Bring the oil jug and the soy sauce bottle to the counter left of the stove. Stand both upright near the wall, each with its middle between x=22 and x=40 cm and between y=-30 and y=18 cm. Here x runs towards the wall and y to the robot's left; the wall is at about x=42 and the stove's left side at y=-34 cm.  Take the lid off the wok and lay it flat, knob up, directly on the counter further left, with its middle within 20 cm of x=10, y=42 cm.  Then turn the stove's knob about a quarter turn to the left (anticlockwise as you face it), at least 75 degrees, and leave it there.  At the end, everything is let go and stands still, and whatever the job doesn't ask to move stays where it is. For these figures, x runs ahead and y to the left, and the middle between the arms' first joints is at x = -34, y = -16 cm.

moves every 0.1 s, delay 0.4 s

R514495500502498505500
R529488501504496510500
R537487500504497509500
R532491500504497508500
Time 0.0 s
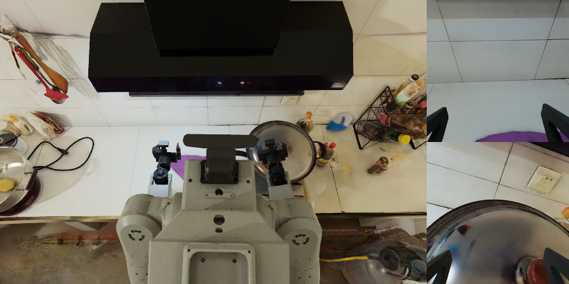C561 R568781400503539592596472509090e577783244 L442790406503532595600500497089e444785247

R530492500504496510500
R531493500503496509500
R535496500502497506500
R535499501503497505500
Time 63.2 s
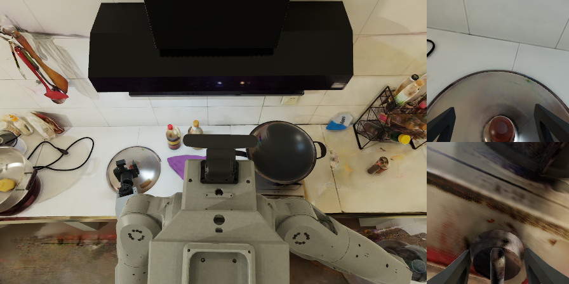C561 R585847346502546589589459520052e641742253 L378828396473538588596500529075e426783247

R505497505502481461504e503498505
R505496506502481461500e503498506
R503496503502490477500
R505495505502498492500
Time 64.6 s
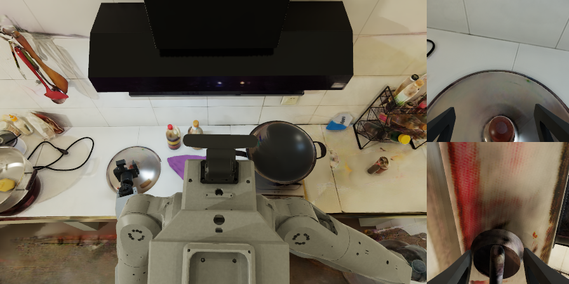C561 R584849345502548588503412548050e642742255 L378828396473538588596500529075e426783247

R498503498
R498502498
R498501499
hold
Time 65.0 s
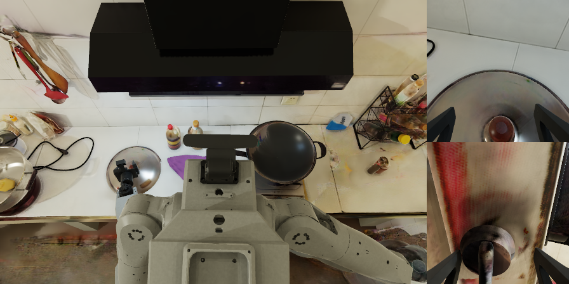C561 R586847346503545589502411545071e643741255 L378828396473538588596500529075e426783247

R499495490
R499489480
R500475467
R501465460
R501477471
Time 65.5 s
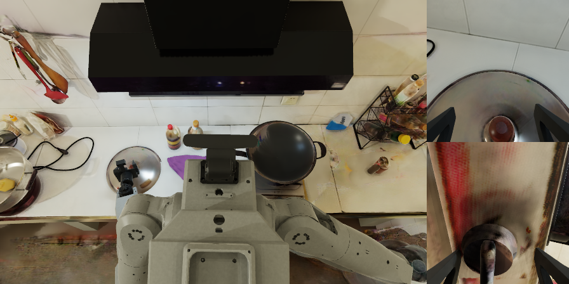C561 R586847346503546589501411546072e643740255 L378828396473538588596500529075e426783247

R502493487e504488495
R503501499e499499495
hold
R499501497
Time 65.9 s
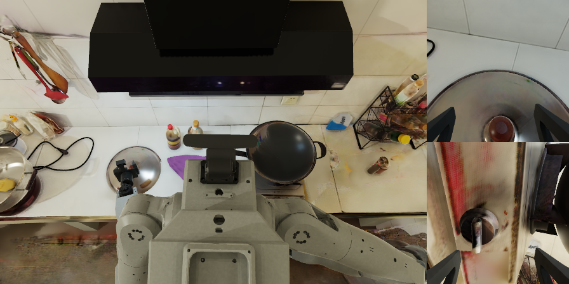C561 R585837336502545589502411545072e647733254 L378828396473538588596500529075e426783247

R499502496
R500501498
hold
hold
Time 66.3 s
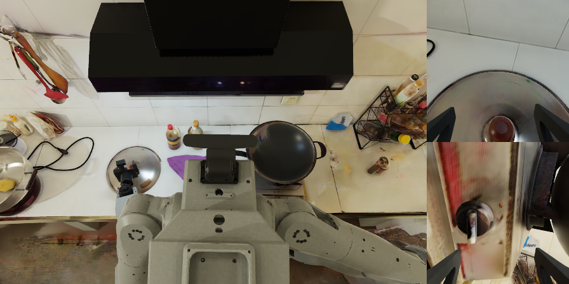C561 R586835336503545589501411545072e648730253 L378828396473538588596500529075e426783247

hold
hold
hold
hold
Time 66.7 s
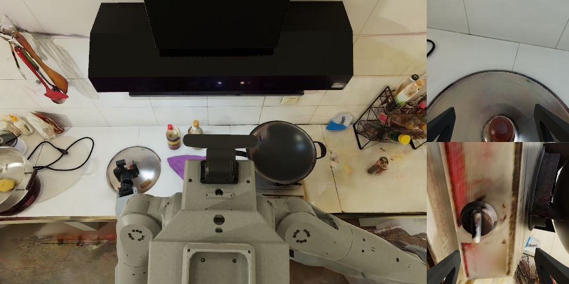C561 R586836335503546589501411546072e648730253 L378828396473538588596500529075e426783247

hold
hold
hold
hold
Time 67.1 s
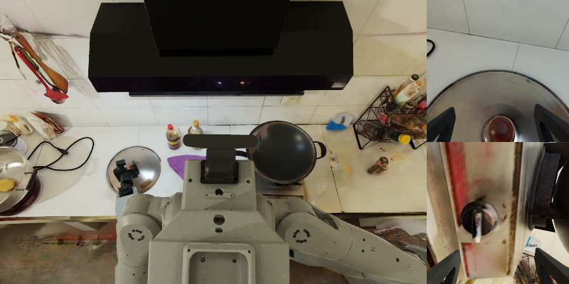C561 R586836334503546589501411546072e648730253 L378828396473538588596500529075e426783247

hold
hold
hold
hold
